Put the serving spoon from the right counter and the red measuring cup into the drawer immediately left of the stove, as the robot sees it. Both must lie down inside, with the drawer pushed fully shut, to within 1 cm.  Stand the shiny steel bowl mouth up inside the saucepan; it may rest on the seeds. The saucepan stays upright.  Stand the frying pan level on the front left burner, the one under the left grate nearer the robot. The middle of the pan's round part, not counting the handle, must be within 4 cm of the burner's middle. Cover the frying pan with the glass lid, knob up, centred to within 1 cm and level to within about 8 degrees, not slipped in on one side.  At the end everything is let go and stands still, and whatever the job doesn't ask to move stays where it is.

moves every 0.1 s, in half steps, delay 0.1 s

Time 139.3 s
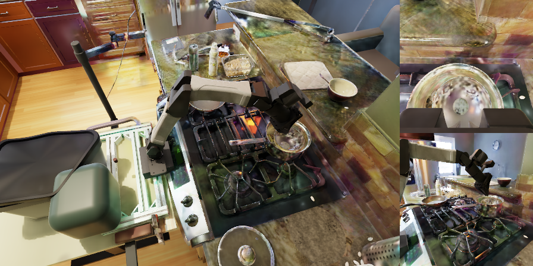C554 R582672369571570506517491402011

R407486250507570483500
R381490256507572478500
R358500275505572479500
R344506299505572479500
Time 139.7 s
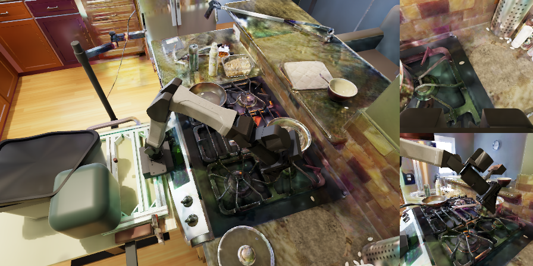C554 R562676325570568479477494403011

R341508331503568480500
R347506366501560480500
R368502400499550481500
R398496432497540482500
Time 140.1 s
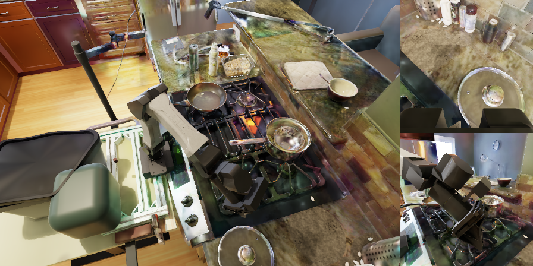C554 R531682296560566455441498419011

R440490459497526485500
R480484482496512488500
R502480496497504490500
R508482501499502491500
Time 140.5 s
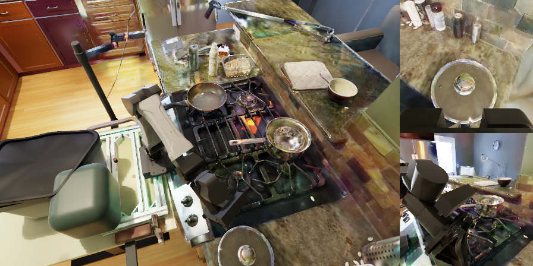C554 R520683289556563446430500428011

R505484504500502493500
R503488505
R503488505
R502490503
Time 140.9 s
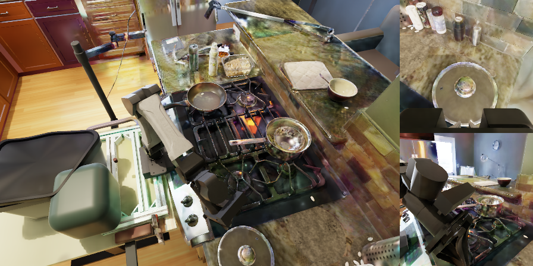C554 R520682289557562446430501428011

R502494503
hold
hold
hold
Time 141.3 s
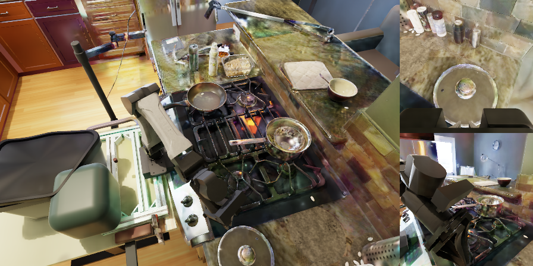C554 R521681289557561445430502429011

hold
R512512489496500498527
R524522478494500495527
R539538462489500491540
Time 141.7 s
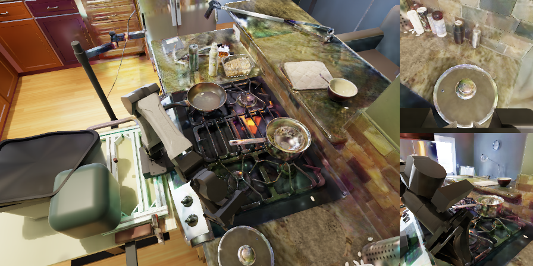C554 R521681289558560445430502429032

R552556449488500489532
R550562450489500488524
R551560447489500488500
R554550445485500486500
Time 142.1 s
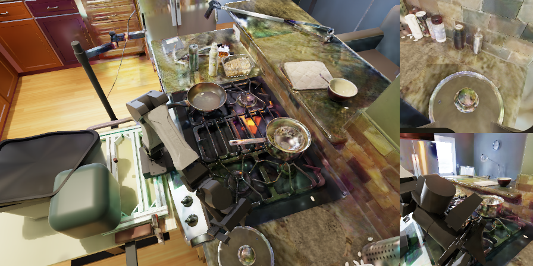C554 R527689283561555442430502428075

R547532452486500488500
R543532457489500491500
R540526460491500491500
R537520462491502491500
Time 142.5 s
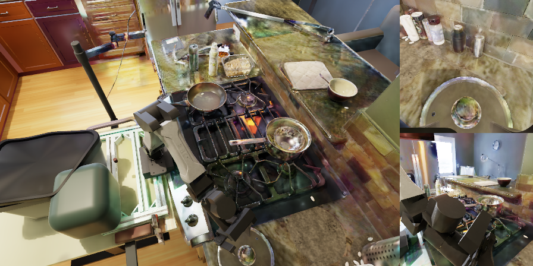C554 R533696278563550440430502428074

R535518463493502493500
R532514465494502495500
R530510466494502495500
R525510470
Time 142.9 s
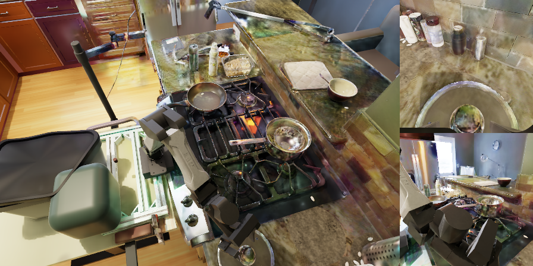C554 R537700275564547440430503428074

R520514473
R520516476
R520516476
R519516479
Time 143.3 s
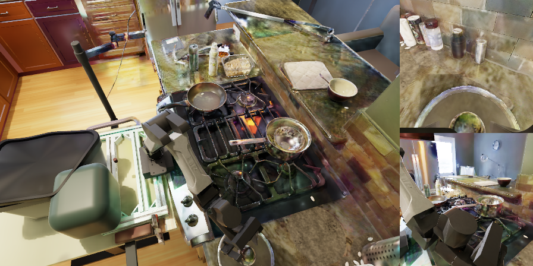C554 R539701272565545439430503428074

R517516478
R515512482
R511512485
R508510487
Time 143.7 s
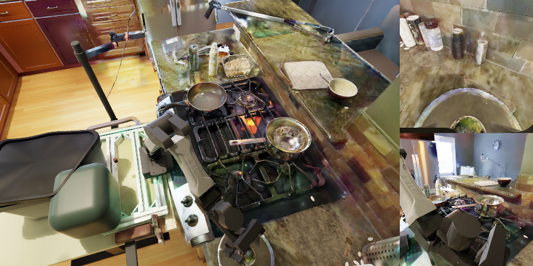C554 R540702271565545439431503428074

R508510487
R508510487
R508510487
R505510489
R501508494
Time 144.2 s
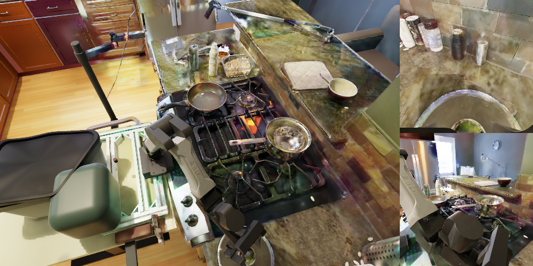C554 R541703270565545439431503428074

R499502496
hold
hold
hold
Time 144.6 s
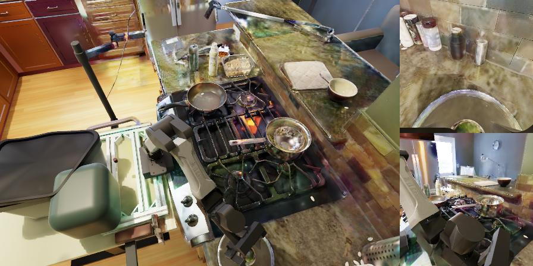C554 R541703270565545438430503428074

hold
hold
R498502501501498502460
R498502501501498502460
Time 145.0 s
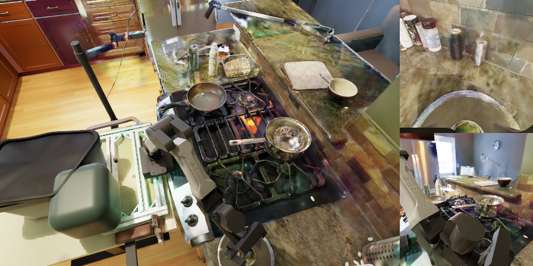C554 R541703270565545438430503429067

R498502501501498502460
R500502503501498502460
R500502503501498502461
R498502501501500502461
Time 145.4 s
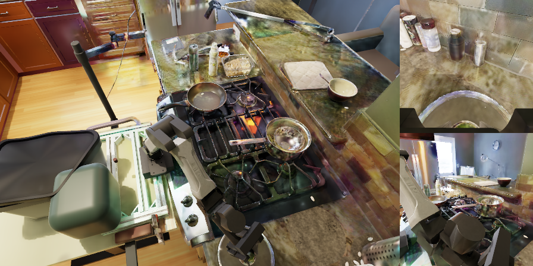C554 R541703269564545438430502429040

hold
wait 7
R500494503
R500484503
R500472503
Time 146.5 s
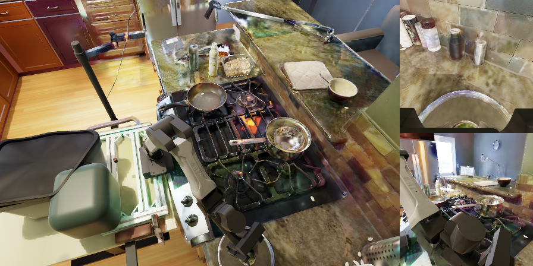C554 R541703269564545438430502429040

R501460504
R505422511
R510384515496498498490
R519340521493498493490
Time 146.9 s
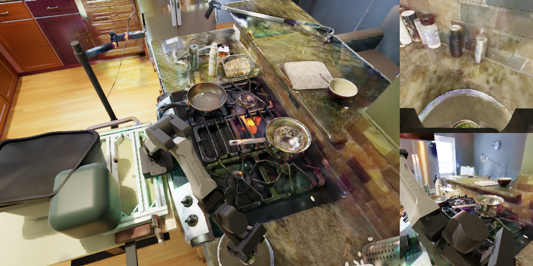C554 R541703271563550440430503429040

R523346508486498488490
R523358494480500482490
R526340492479502481490
R529320499483502483490
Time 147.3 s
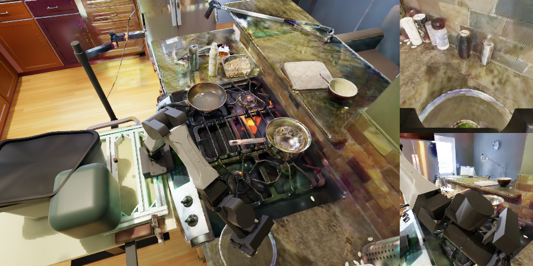C554 R542694275562554444432503427040

R527332500482502481490
R525346497478500476490
R523332501478502476490
R525322504482502481490
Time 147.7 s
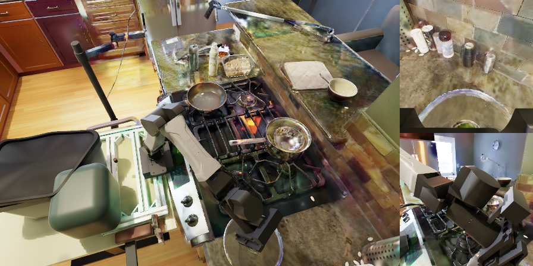C554 R545683276563554444433502426040

R526336502482502481490
R523356498481502477490
R519354506482502478490
R514352510486504483490
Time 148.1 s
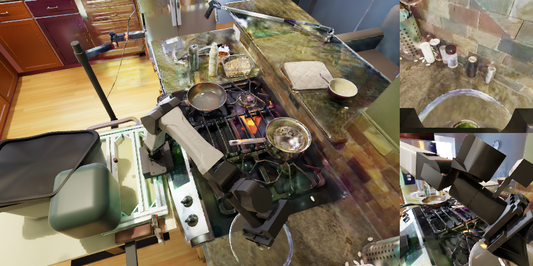C554 R548671277564553444434502425040

R516356506485504482490
R523344505481502477490
R518366505485502479490
R511378505487504482490
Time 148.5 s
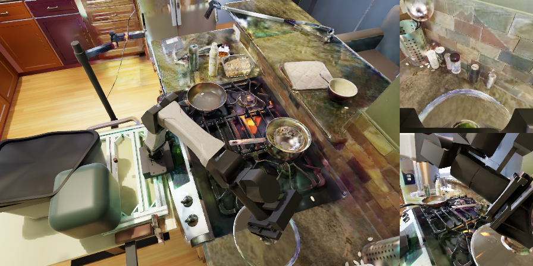C554 R550660279565552444434501425040

R510396500486504483490
R510416497486504483490
R509436496490504485490
R507442493490504485490
